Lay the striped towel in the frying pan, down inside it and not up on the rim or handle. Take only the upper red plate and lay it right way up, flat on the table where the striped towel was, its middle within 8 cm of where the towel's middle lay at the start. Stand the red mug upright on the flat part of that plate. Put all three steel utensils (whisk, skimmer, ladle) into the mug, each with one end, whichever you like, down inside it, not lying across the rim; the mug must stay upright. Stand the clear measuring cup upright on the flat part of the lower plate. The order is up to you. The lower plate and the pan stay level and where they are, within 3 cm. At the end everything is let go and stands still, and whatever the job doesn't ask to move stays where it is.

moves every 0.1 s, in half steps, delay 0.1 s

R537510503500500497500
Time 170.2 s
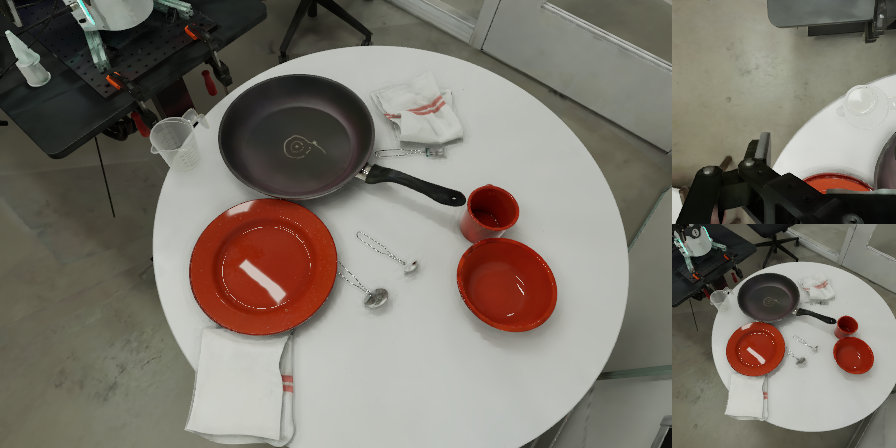C563 R408597375477597495568520570089e368496479

R573522507503498493500
R626536511504498488500
R659548512504498485500
R677552511504500485500
R684552506505500487500
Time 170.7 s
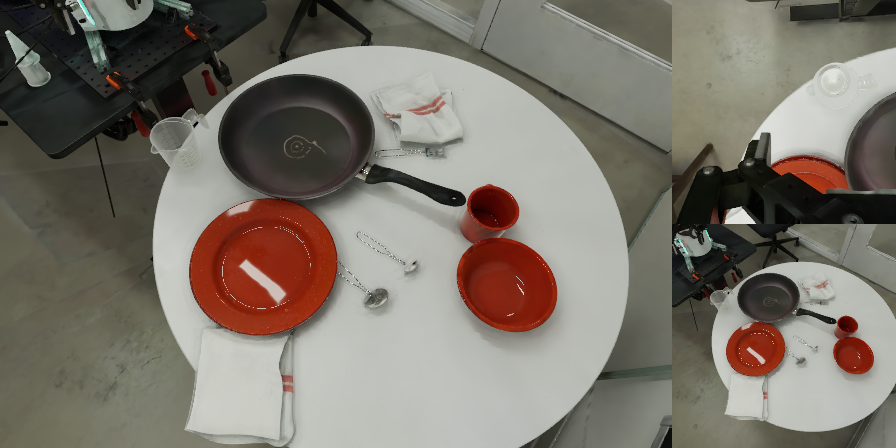C563 R428603379485599496567514573089e373495472

R687552504505500487500
R688552501507500485500
R688554501507500485500
R685554501507502485500
R661546498505502487500
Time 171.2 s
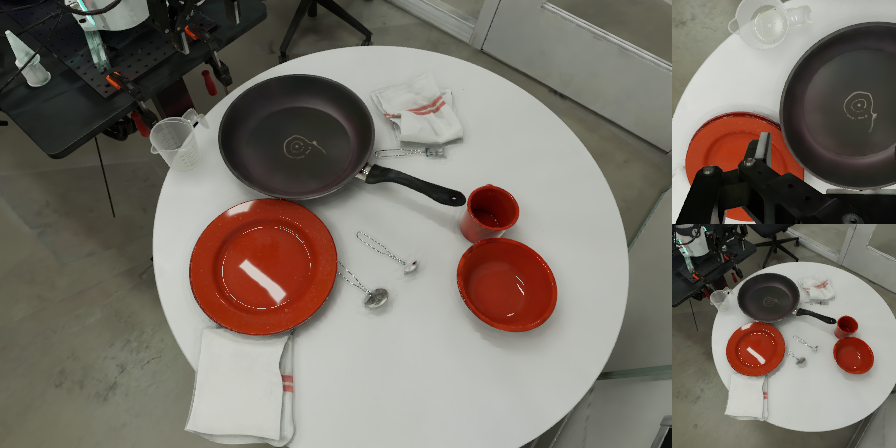C563 R462613382495600498566504575089e387494459

R638540497505502489500
R589524493503502493500
R553510492
R527500490
R517494493
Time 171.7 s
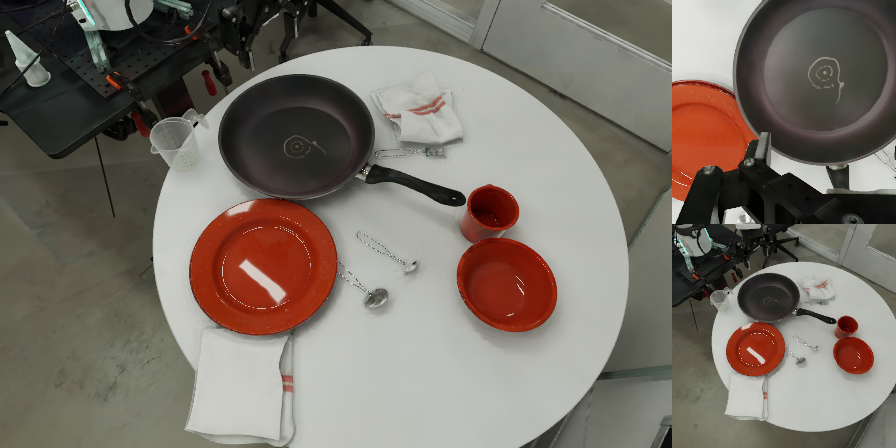C563 R477618382499600500565501576089e397496451

R514492495
R512494496
R510496497
R507498500
R504500502
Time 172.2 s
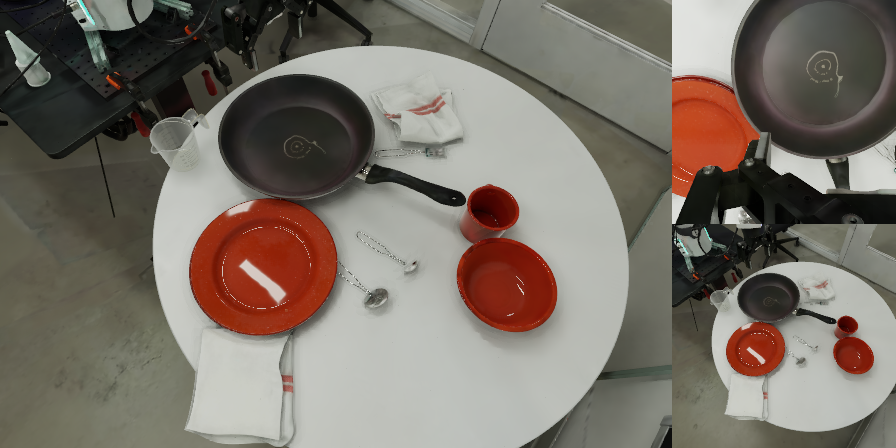C563 R479617382500600500566500575089e398496450

hold
hold
hold
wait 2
R527512510500508500500
R558524523500514500500
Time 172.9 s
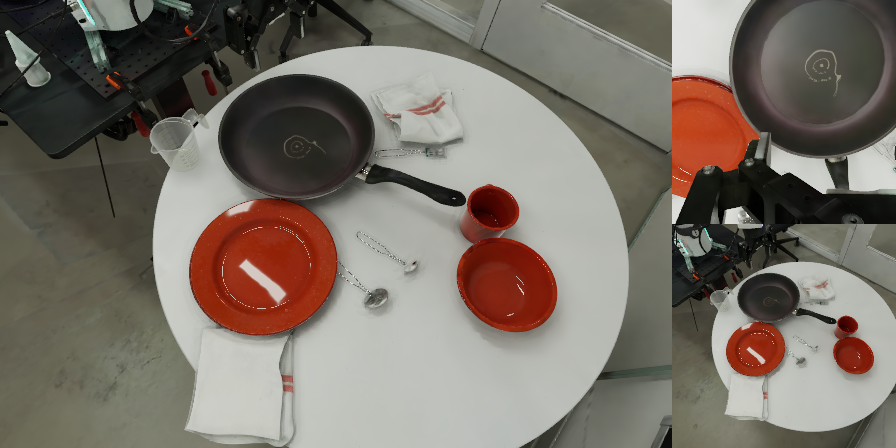C563 R479618382500600500567500574089e399497450

R598542538500522500500
R629556546500526500500
R645564549500530500500
R650568545498532501500
R652570541498534501500
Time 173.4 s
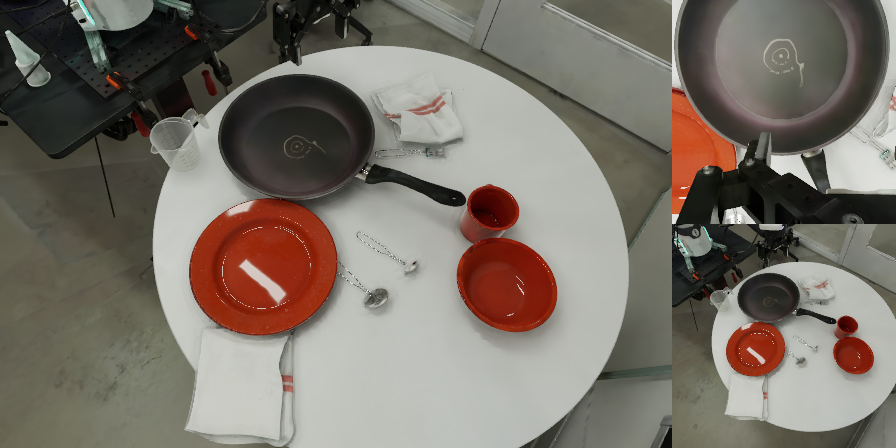C563 R500625393500600501579499561089e411502446

R652568537498534501500
R650568535497534502500
R652566534497534502500
R653566536497534502500
R652566537497534502500
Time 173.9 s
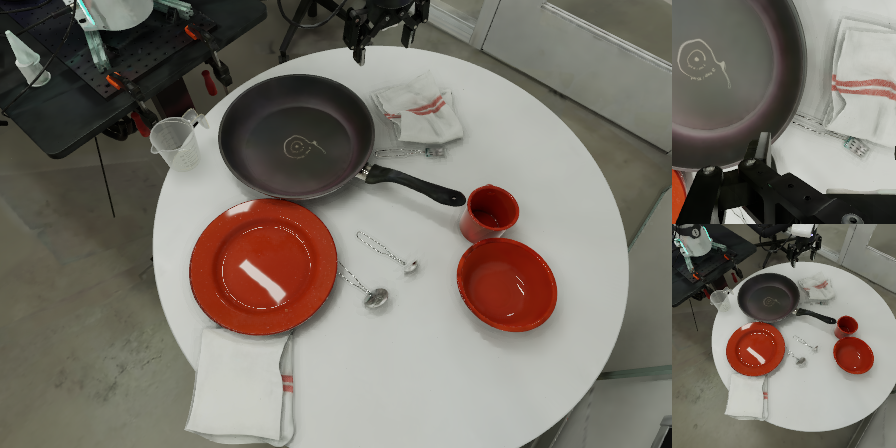C563 R528637403501600501591498542089e430514442

R649564536498532504500
R645562534498530504500
R625552524496526505500
R606544515496522505500
R569528500496514505500
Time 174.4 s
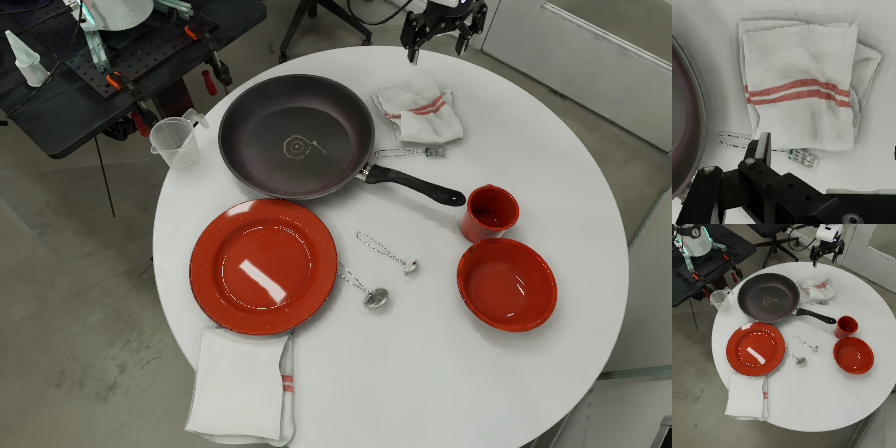C563 R551647413502600501597498525089e446528442

R538514488498506504500
R514502482
R502494482
R497492485
R495494489
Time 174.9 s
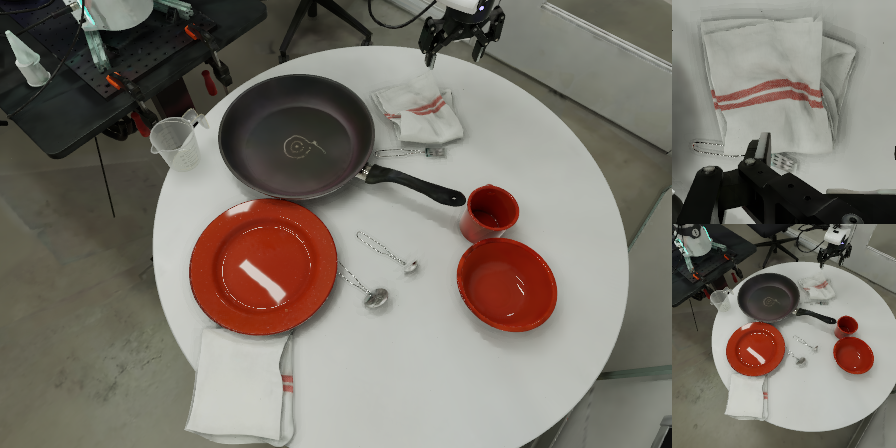C563 R558650413501600501598499521089e451537442

R495496489
R497500492
R497502495
hold
hold
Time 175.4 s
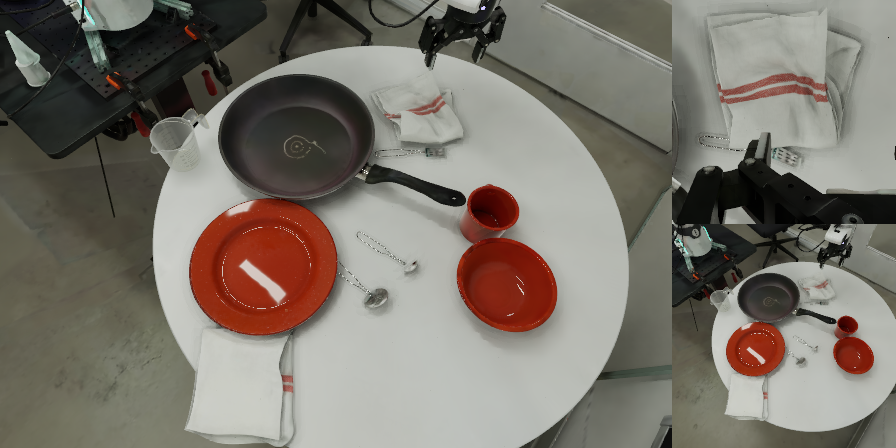C563 R557650412500600500598500521089e451537442

hold
hold
hold
hold
hold
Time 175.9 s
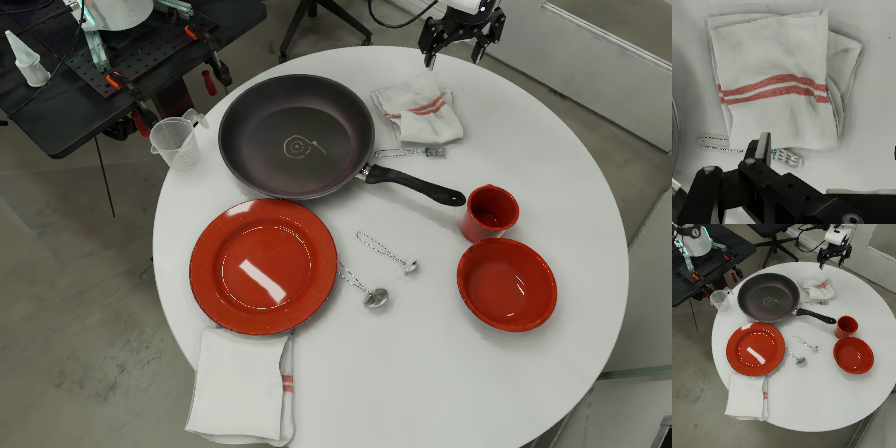C563 R557650412500600500598500521089e451537442

hold
R498530514500498500462
R496562530500494500462
R496594540500490500465
R497616544499488498474
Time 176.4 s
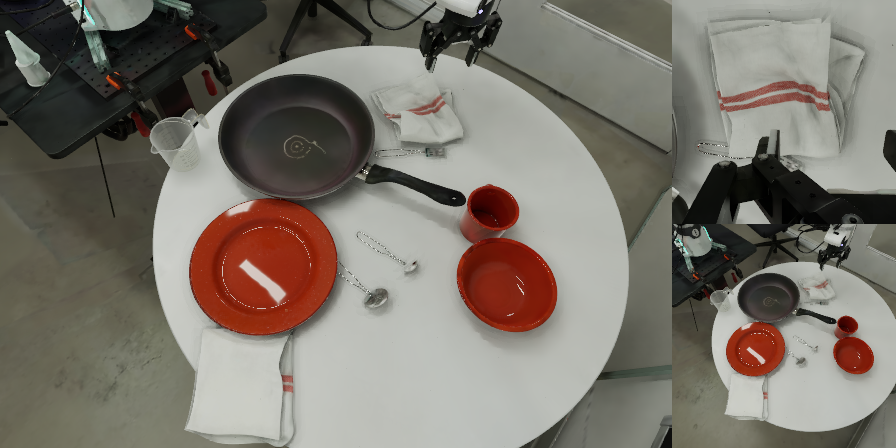C563 R556655415498600501597502523067e453540442

R499614533498490497484
R502602520497492495494
R506582508497494495500
R507566500497496495500
R510550497497496495500
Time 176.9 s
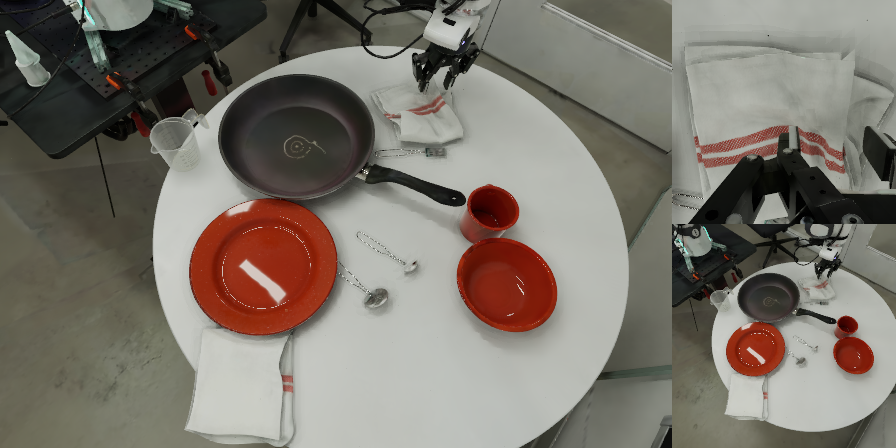C563 R555674420497600502596502526051e456548442

R514542495497496495500
R514528495497496495500
R514518495497496495500
R511512495497496495460
R509512496497496495460
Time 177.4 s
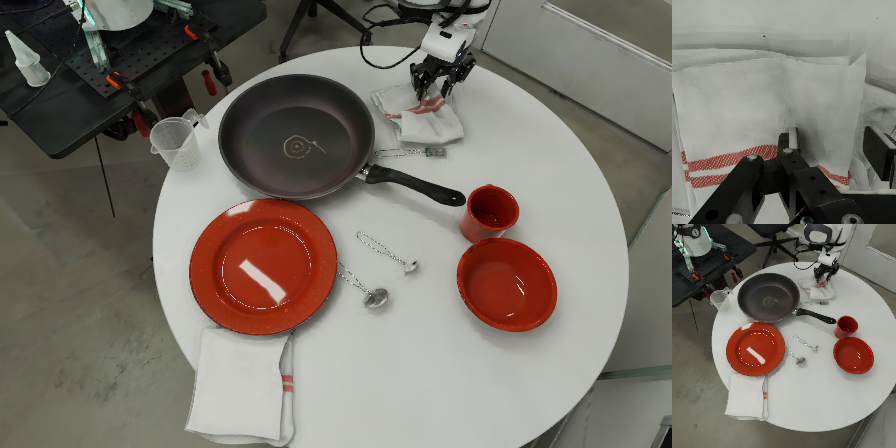C563 R555678420498600502597502526049e457551442

R509512496497496495460
R503516498496496498460
R502518499496496498462
R502516499496496498462
R502516499496496498462
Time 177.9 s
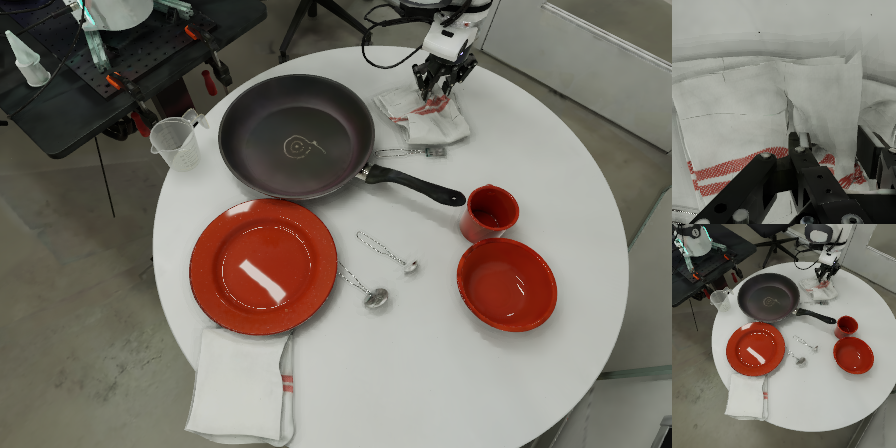C563 R556678419499600501596501527038e457551442

R499514498
R499512498
R499512498
R497512500
R497502500
R497490500
R497480500
R497470500
R496460498
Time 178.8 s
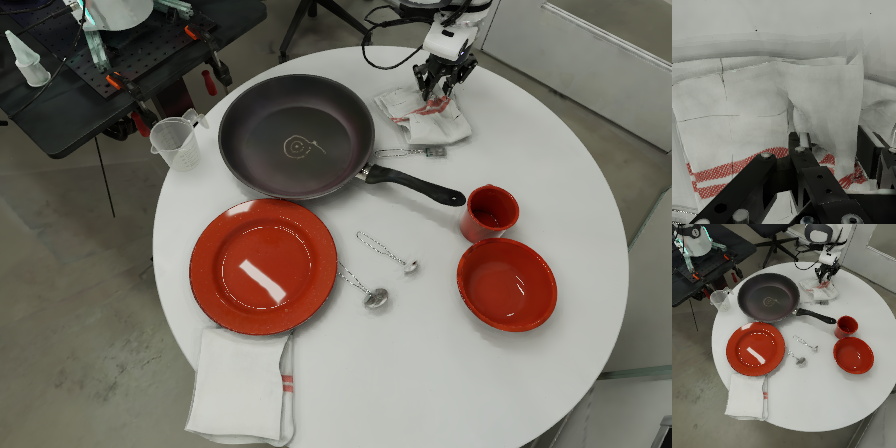C563 R557678419499600500596501527038e458551443

R496450498
R494430499
R493412500
R487378502
R481350504
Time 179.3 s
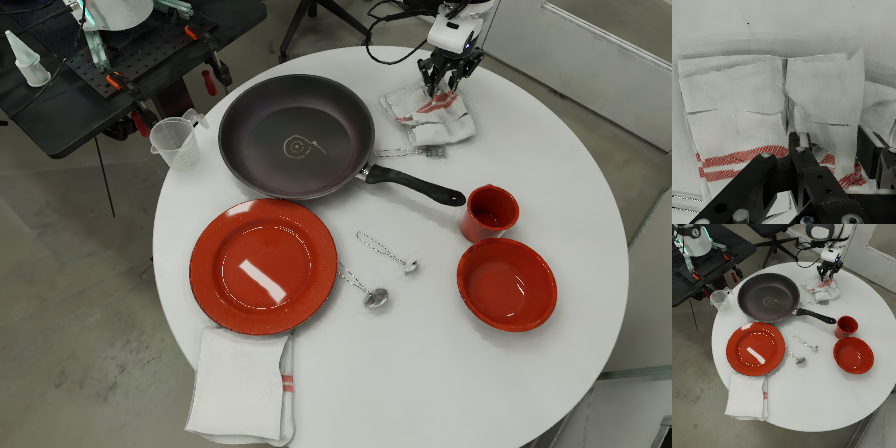C563 R560671418502600499596498527038e456547443

R475330506502498506490
R469320508502498506490
R465336510503498505490
R463356514505498507490
R464402516505498507490
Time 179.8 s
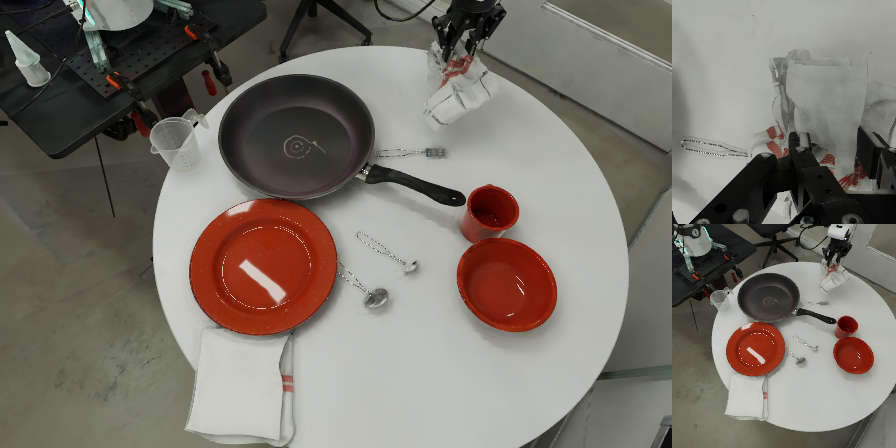C563 R561645417502600498596499527038e451536444

R467440516505498507490
R470468516506498505490
R472480515506498505490
R474480516505498504490
R478476513505498504490
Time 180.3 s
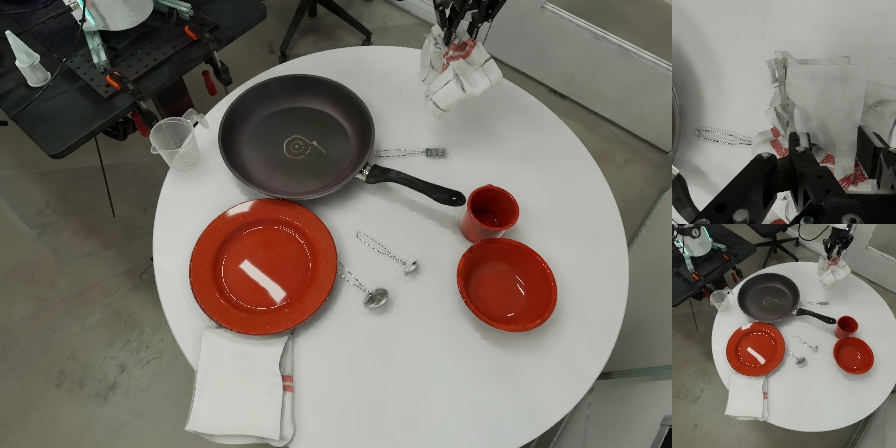C563 R559640418501600498596500527038e449531445

R479474512505498504490
R484478509
R489486505
R494496502
R500504500
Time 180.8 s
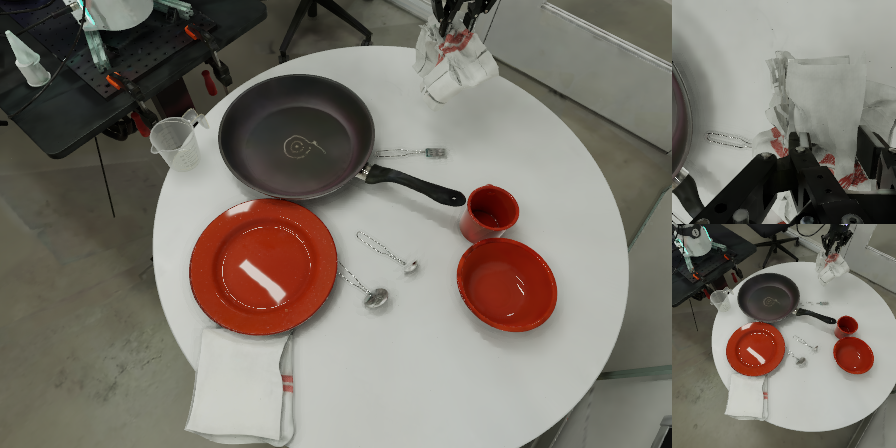C563 R556637419499600500596501528038e447529446

R502508499
R503506498
R506504498
R508502497
R508502497
R508502497
R508502497
R508502497
R508502497
R474498487
R437492476
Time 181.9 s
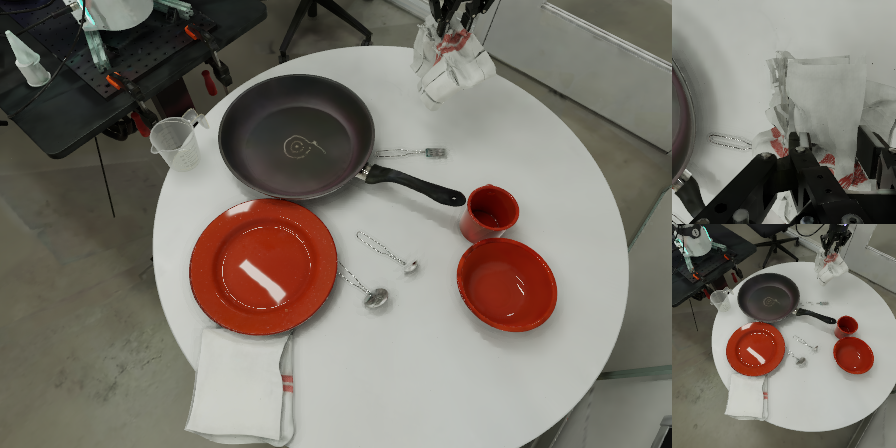C563 R556637419499600500596501528038e446527445

R388488464
R348478459
R321474458
R304474463
R299478466
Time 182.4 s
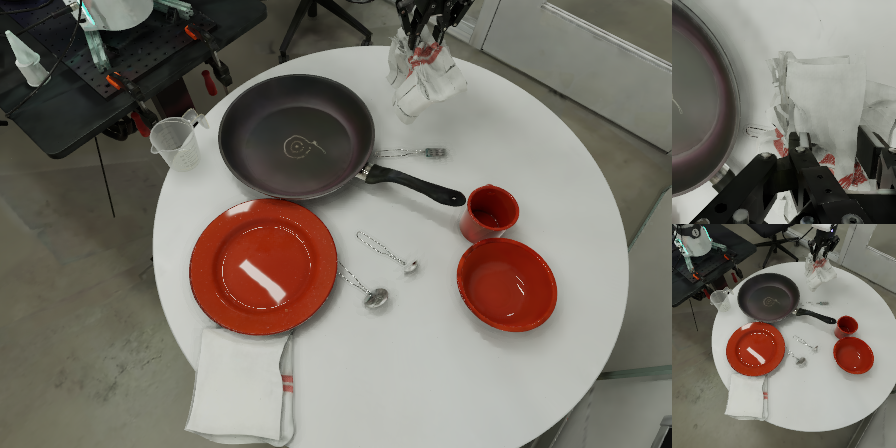C563 R536637409498600501596502528038e436517443

R296482469
R299484469
R301486470
R304490470
R307494470
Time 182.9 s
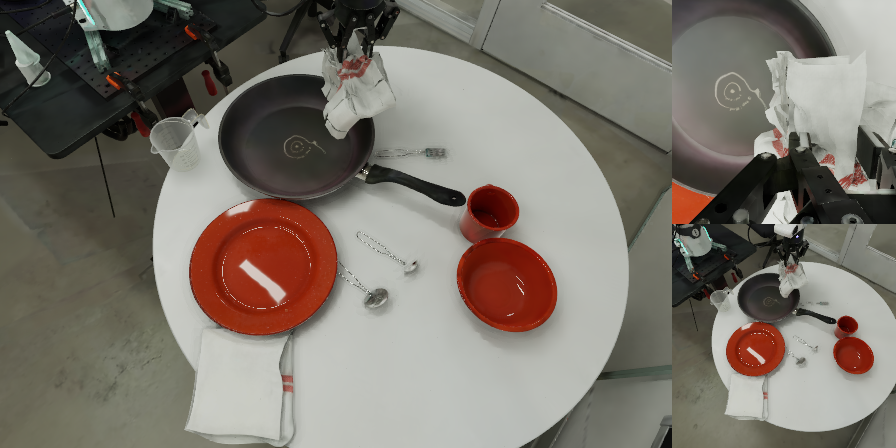C563 R503636399497600501596502528038e419505444

R331518476498500494490
R352540482498500494490
R384568492
R406590496
R448600503
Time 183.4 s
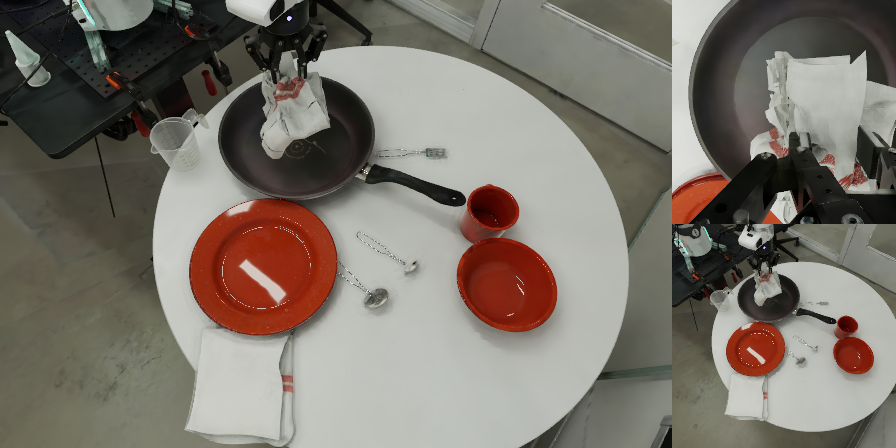C563 R478644394498600501596501528038e411501444

R482606506
R528596515
R561584520
R582576522
R591574524
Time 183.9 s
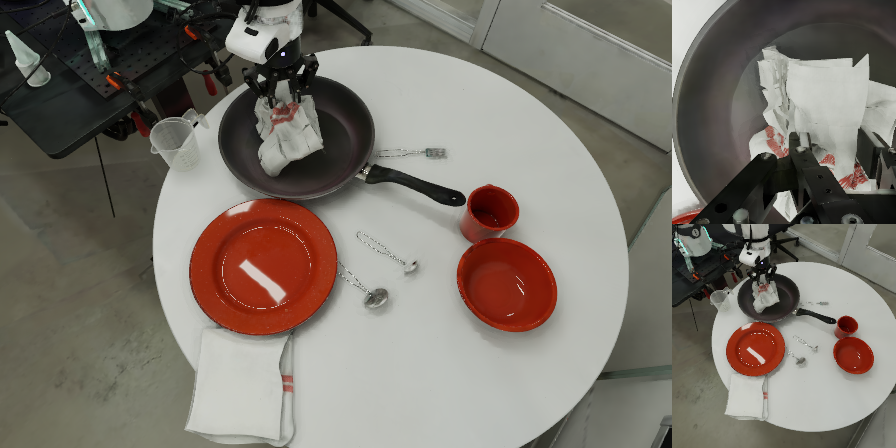C563 R481661396499600501595500530038e420508438

R573574519497506500490
R555574512497506500490
R539570507497506500490
R530566501496506498490
R520546500496506498490
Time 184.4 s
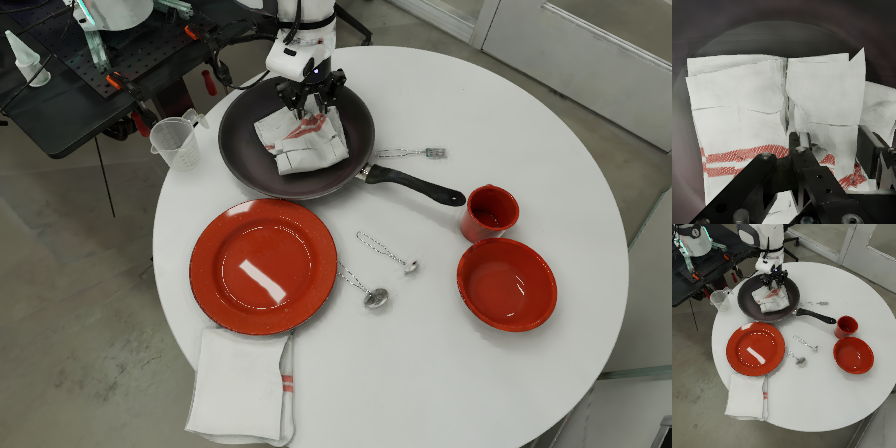C563 R491673399499600501595501530038e431516435

R513528501496506498490
R508510501497506500521
R506502501497506500521
R502500503497506500521
R500502503497506500515
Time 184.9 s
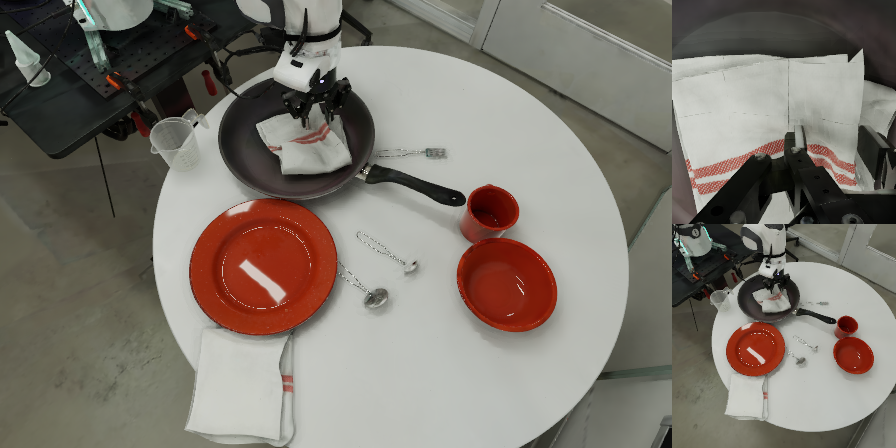C563 R493676399499600501595500530052e434520434

R500502503497506500506
hold
R496500498
R496500498
R494500499
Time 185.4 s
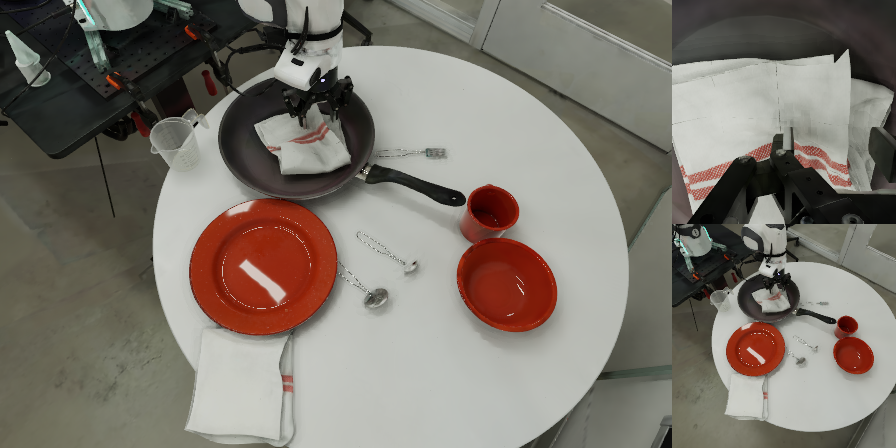C563 R493677400499600500596501527059e435520435

R496498501
R497498502
R497498502
R497498502
hold
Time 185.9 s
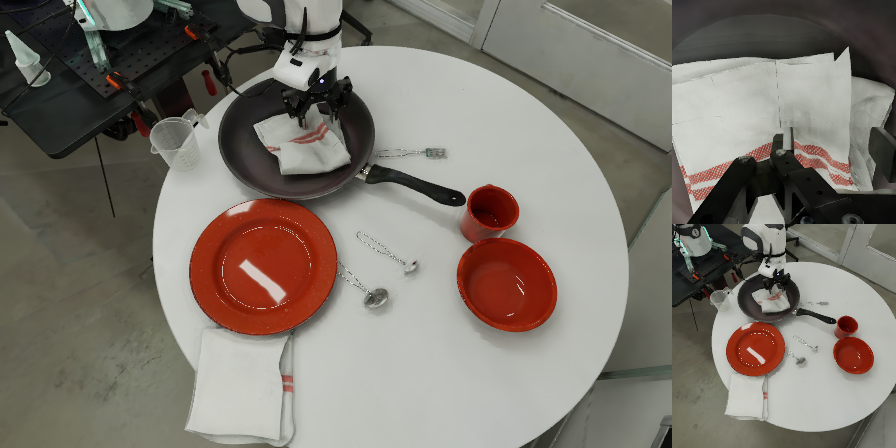C563 R493677399500600500596500527059e435520435

hold
hold
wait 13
R500466500
R500432500
R487410475504498495500
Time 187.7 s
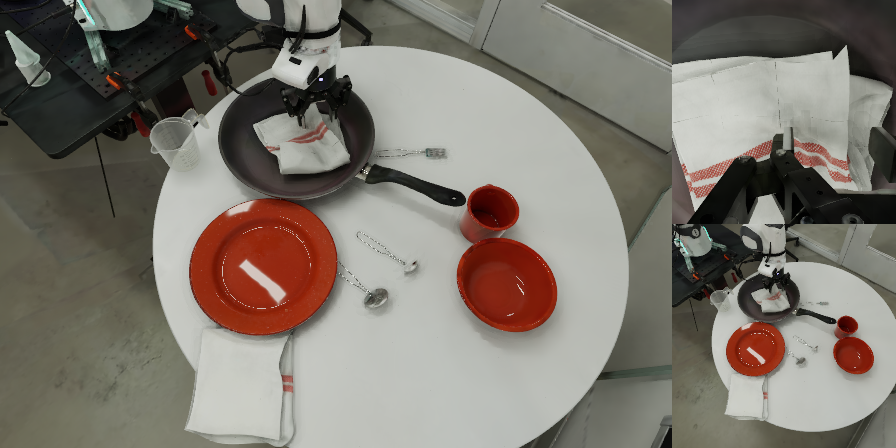C563 R493674399501600499596500527059e432518434

R471400452506498491500
R443426410509498481460
R423458378511496475460
R413486358514496471460
R418502347512494465460
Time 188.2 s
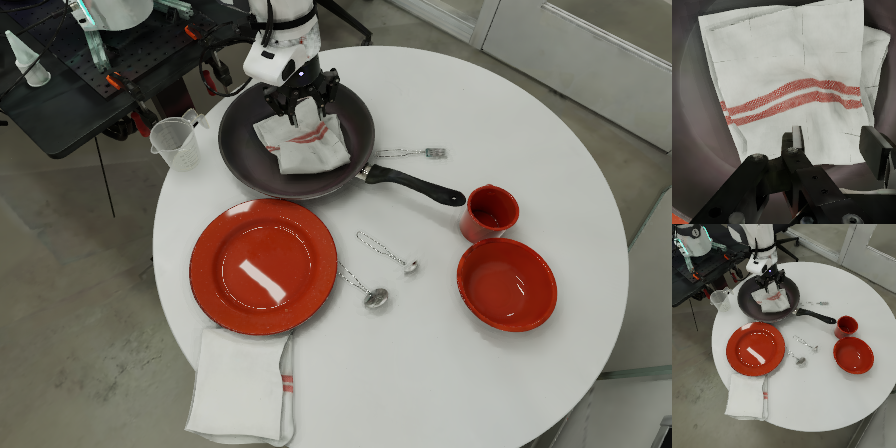C563 R485661383512599503596487527037e419512429

R430508346512494462463
R441512345513494459473
R451516341511496457482
R457516339515494455491
R460516337515494455500
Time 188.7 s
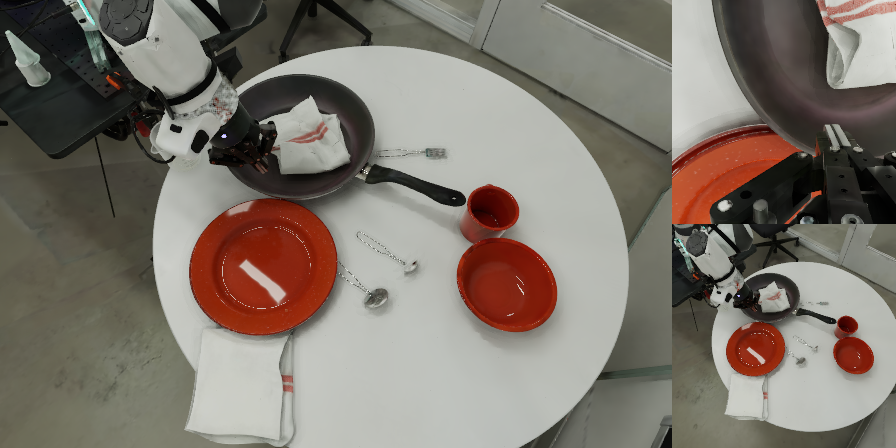C563 R468661358531595509591468527000e402515414

R462514333516496454500
R463512330516496454500
R463512330514496454500
R473512348510498459500
R479512367509498464500
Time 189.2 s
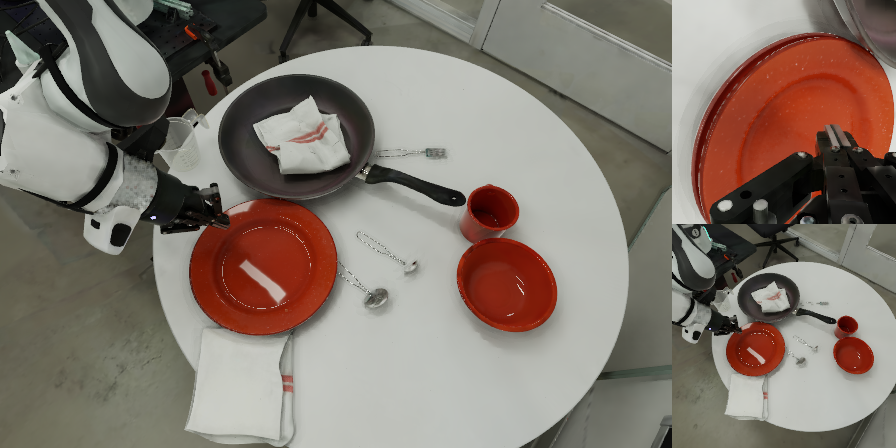C563 R454662327552584517580445525000e386528398

R498512411506498474500
R511508443503498480500
R516506467502498486500
R515502480502498489500
R509500481501498492500
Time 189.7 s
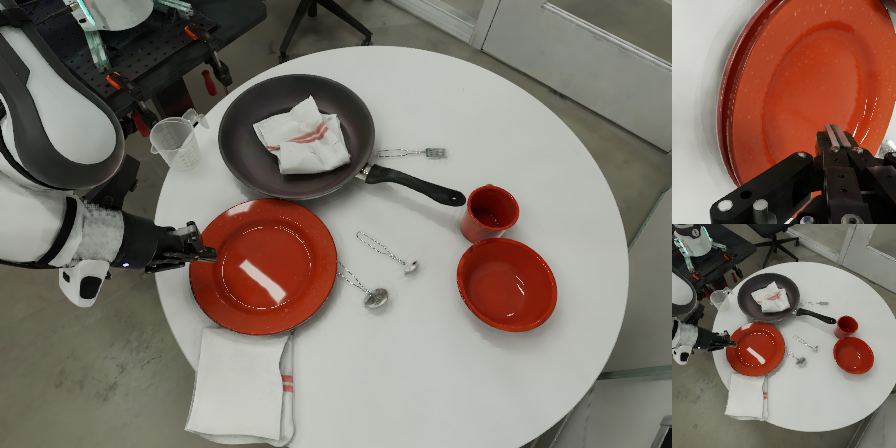C563 R453663318558579519575438523000e381537392

R504500485501498492500
R502502486501498494500
R500504490
R501502494
hold
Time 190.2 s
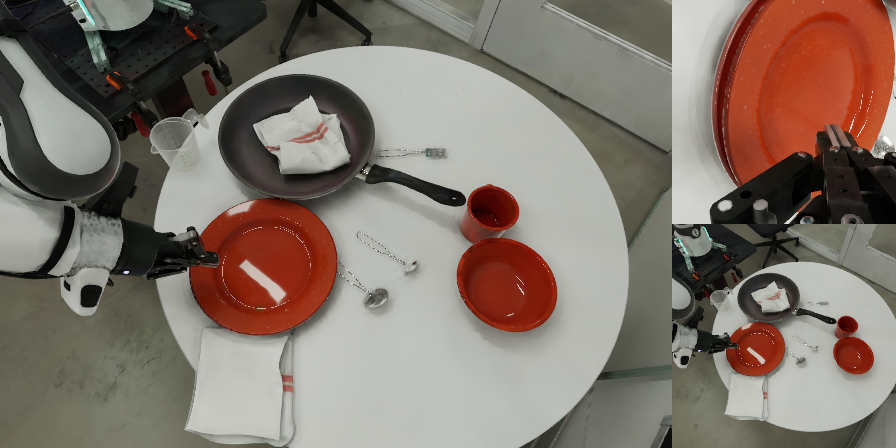C563 R453663316561577520573436524000e381539391

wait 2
R498498504
R497498502
R497498502
R497498502
R497498502
R497498502
R507526507
R515554511
R522580514
R528596512
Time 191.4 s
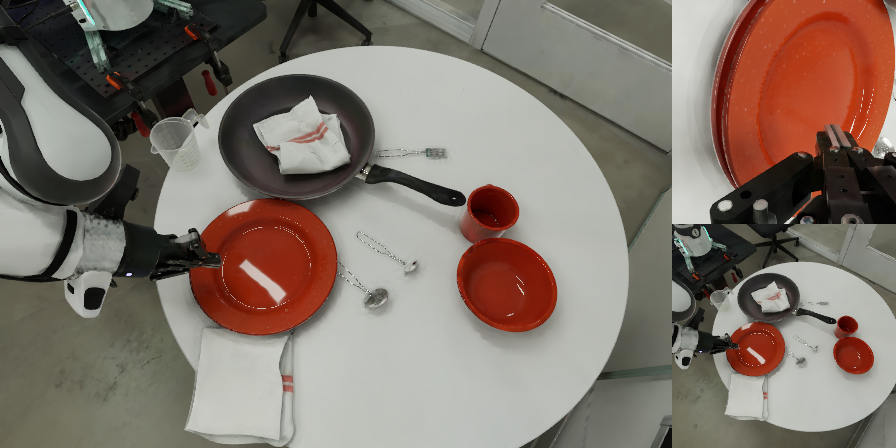C563 R455666318561576522572435523000e380542390

R524588500
R516574488494502502500
R509554481494504502500
R505540479494504502500
R503534480495502503500
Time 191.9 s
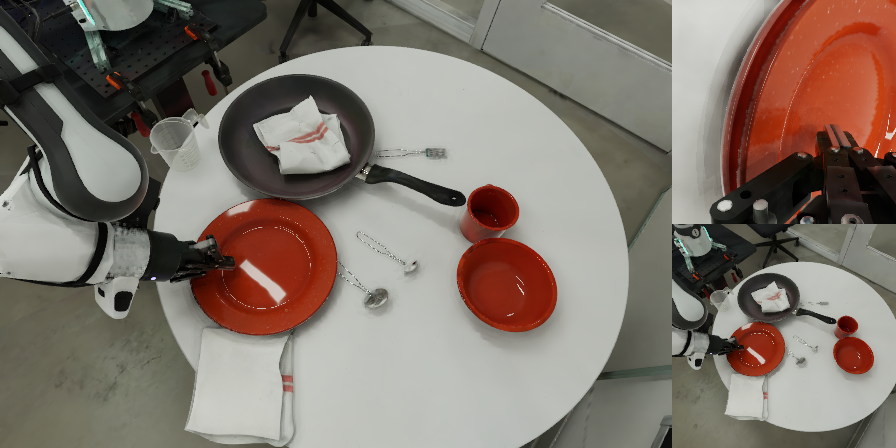C563 R457677320562575523572434523000e381549387

R504532482493502505500
R503530483493502505500
R504526485493502505500
R504524485493502505500
R504522485493502505500
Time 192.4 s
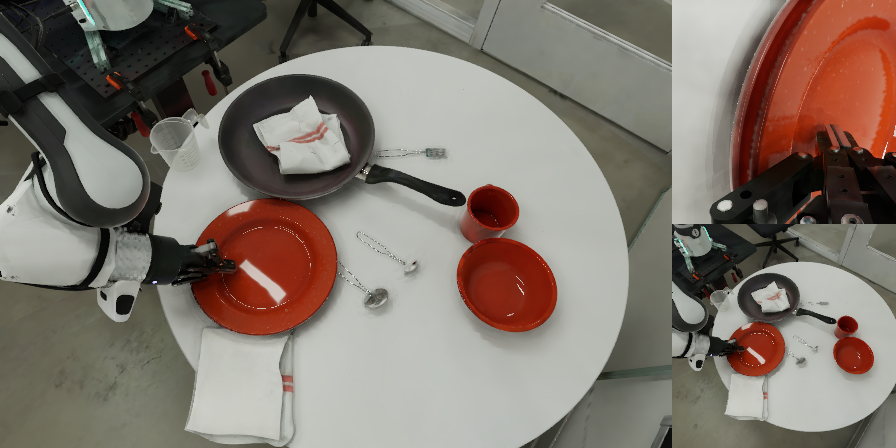C563 R457679320562575522571434522000e381551386

R504520485493502505500
R505520487493502505500
R505518489
R503512493
R499510496
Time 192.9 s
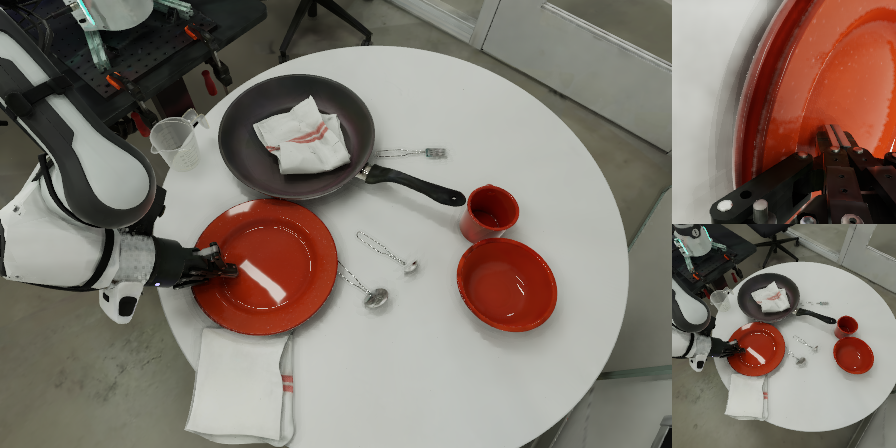C563 R458680318561576520572435524000e382551386

R497510500
R497510500
R497510500
R497510500
R497510500
R497510500
R497510500
R497510500
R497510500
R497500500
R497490500
R497490500
R497490500
R489490498
R480490497
R471490494
R467490494
R462490495
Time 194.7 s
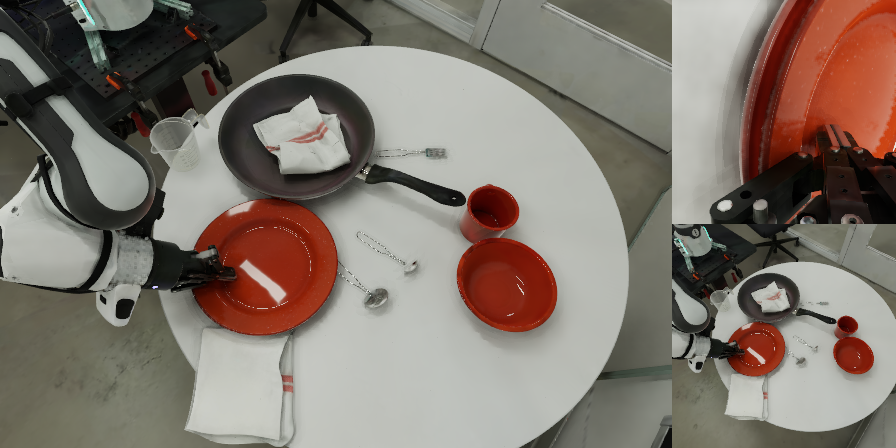C563 R456680316561577519573436524000e382551386

R459490497
R458490500
R460488502
R467488506506496498500
R474488511506496498500
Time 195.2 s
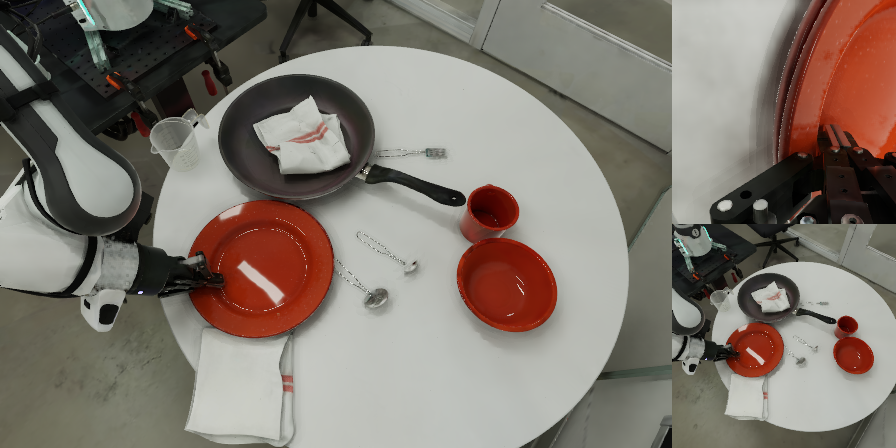C563 R451680314561578517574437524000e381551386

R479490512506496498500
R482490513506496498500
R486472515506496498500
R489454515506496498500
R494438516504496499500
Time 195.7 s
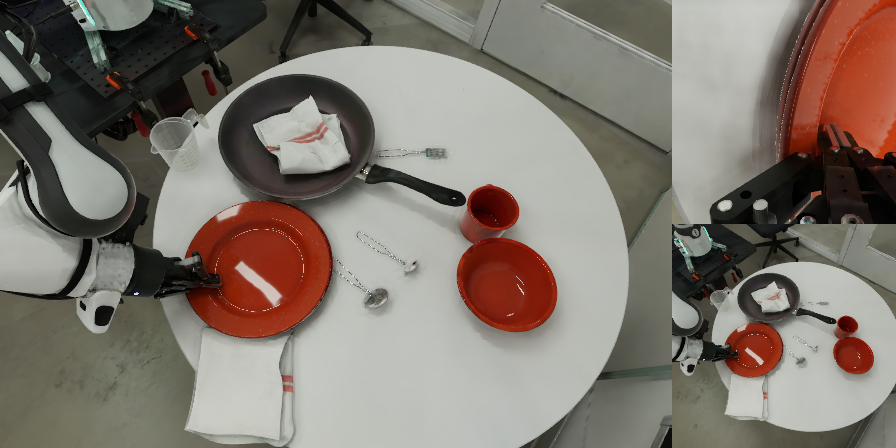C563 R450680314561577518574437523000e381551386

R502426516
R502434520504496499500
R503448525506496498500
R480462520507498500522
R454472511507500500522
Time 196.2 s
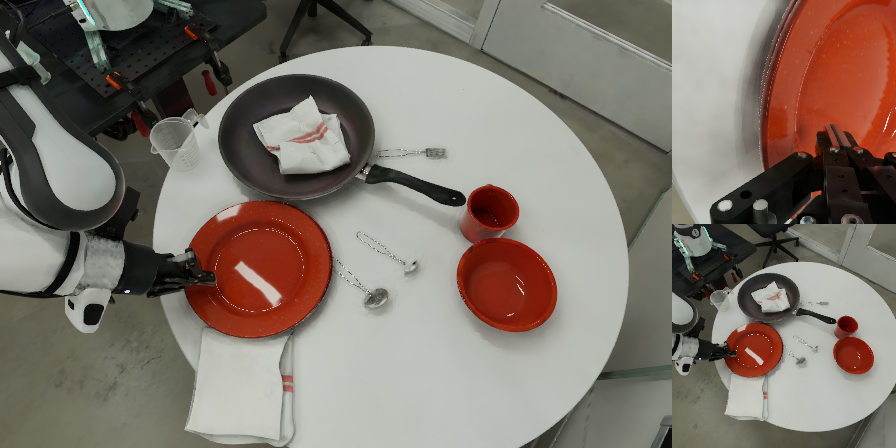C563 R450674312561578518573437525001e380548388

R431474503507500500520
R419474496506498498510
R421472492505496497500
R423474489
R446480497
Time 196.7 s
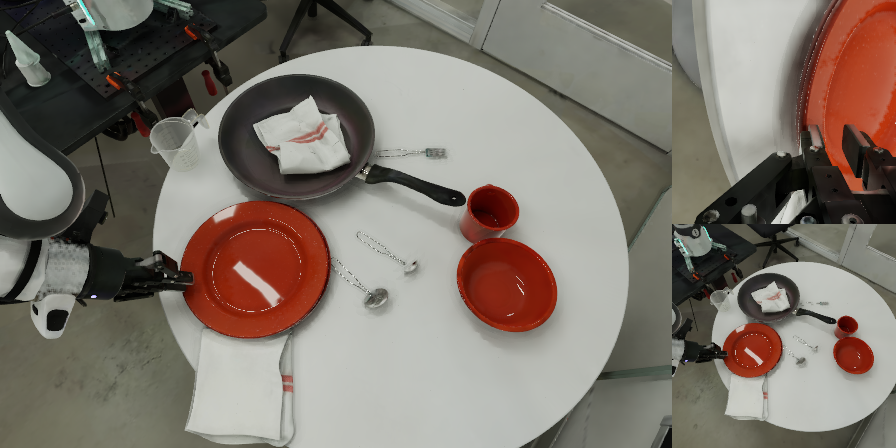C563 R438673310561577518574437523022e376547388

R472482503
R496480508
R507480510
R509482509
R509482509
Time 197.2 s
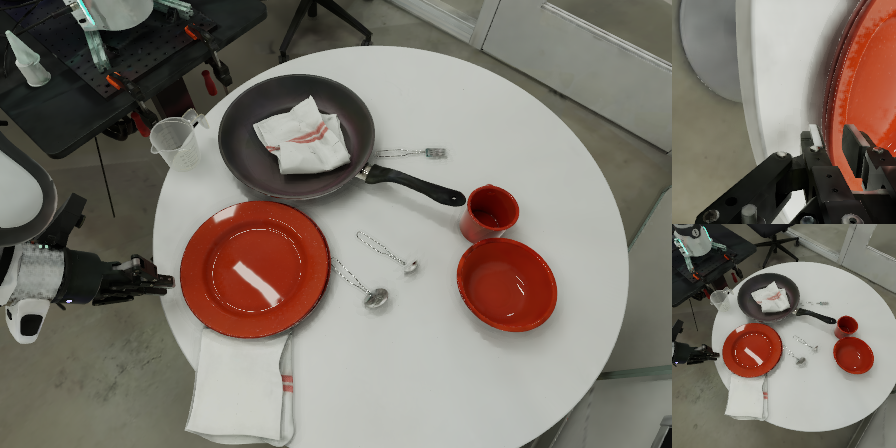C563 R432673309561577518574437523022e373547388

R507482507
R503486505
R501490504
R497492502
R497496502
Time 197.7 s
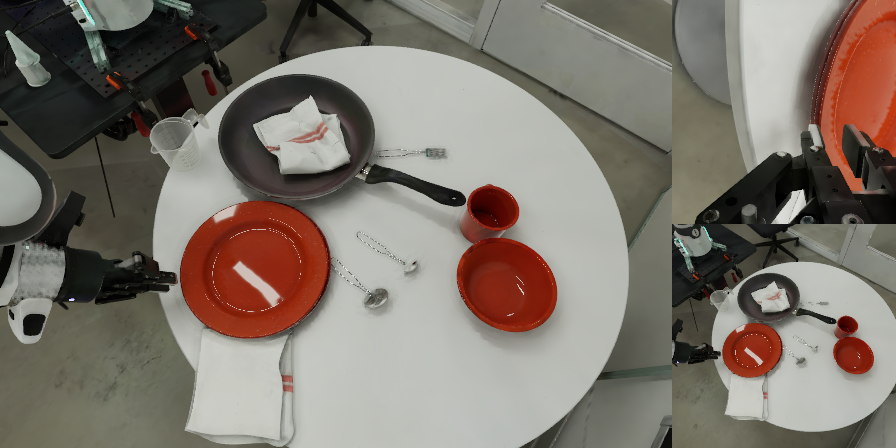C563 R433671310561577520573436524022e373547388

R497498502
hold
hold
R501500504
R501500504
hold
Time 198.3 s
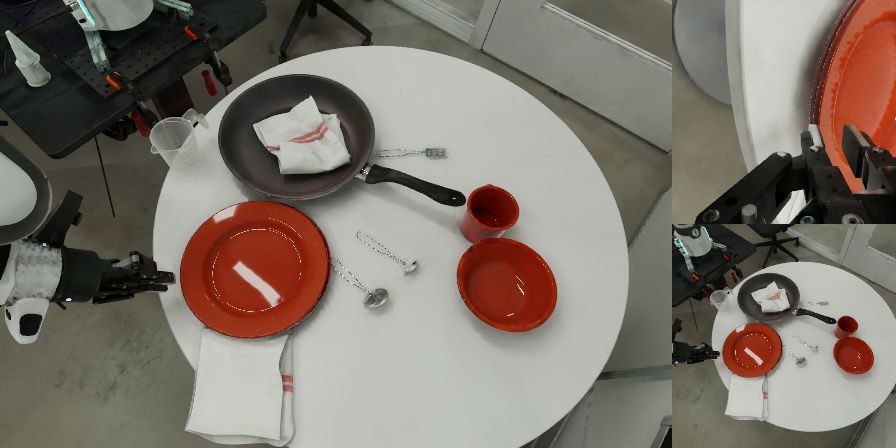C563 R433670310561576520572435524022e373546389

hold
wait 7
R507518500
R514534502
R521542502
R526548499
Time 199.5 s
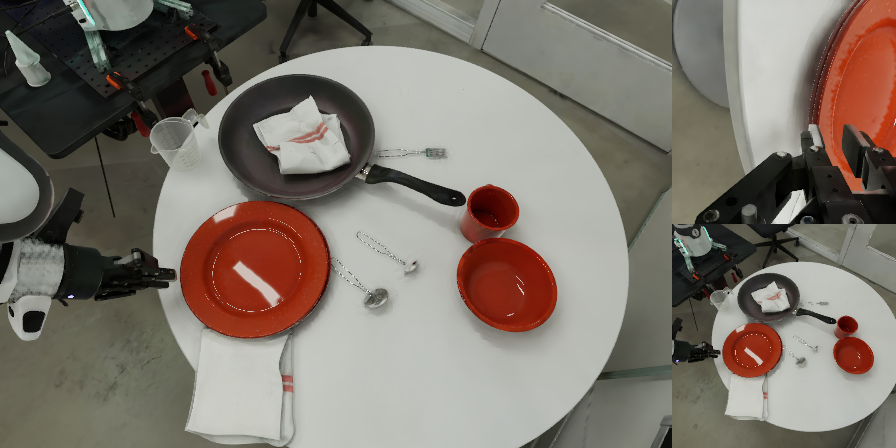C563 R433671312561576522572435523022e373547389

R527546496
R524540493
R519532489
R512524486
R508520484496502501478
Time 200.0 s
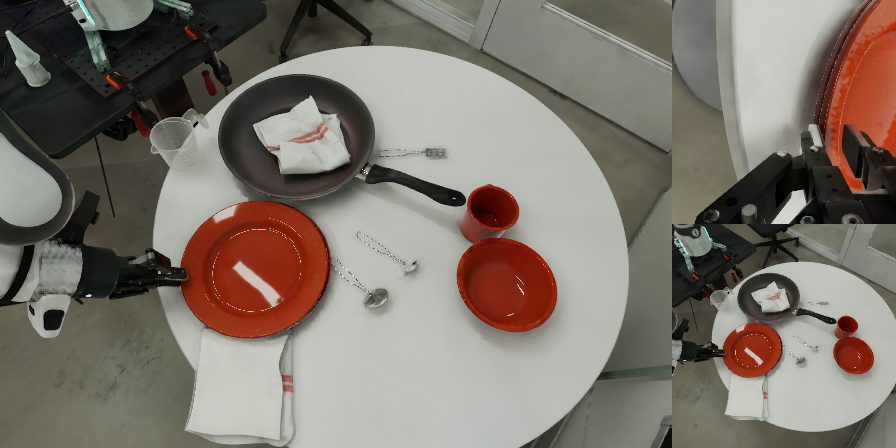C563 R436675313561576522572435523022e374549388

R508518484496502501478
R508518484496502501480
R510516486496502501490
R508514487497502500495
R506512488497500500495
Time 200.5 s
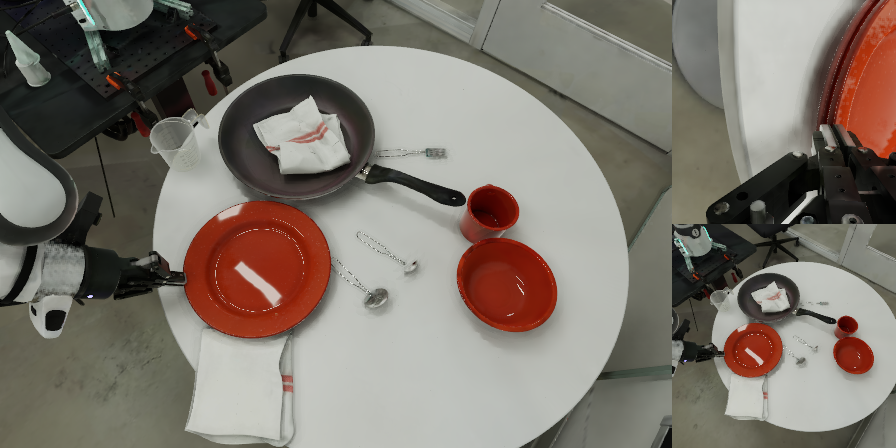C563 R437676313561576521573436523005e374549387

R505512489498500501495
R504512492
R501510494
R498510497
R496510498
